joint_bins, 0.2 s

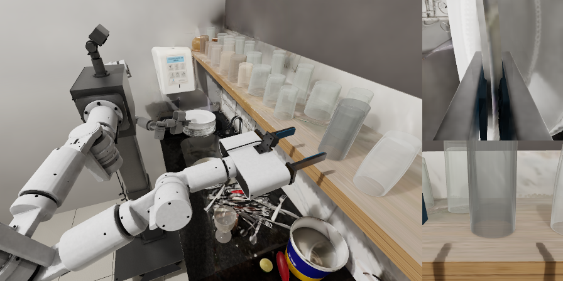R joints 10 -14 9 -108 72 13 21, 498 -659 806, 99 0 11, 0 -100 0, 93. L joints 80 102 -36 -78 64 97 2, 425 335 303, 68 60 -43, -33 -27 -90, 4. Camera 180 -932 1083, 25 76 -60, 95 -31 0

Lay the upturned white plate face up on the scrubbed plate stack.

128 128 128 128 128 128 128 255 128 128 128 130 128 127 126 0
